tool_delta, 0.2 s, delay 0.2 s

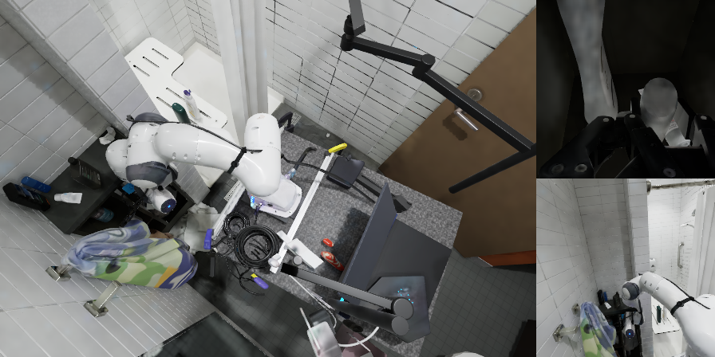R -633 1332 476, -66 51 56, 65 1 76, 38. Camera 1267, 0 94 33, 100 0 0

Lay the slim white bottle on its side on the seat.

R492500507500499498462
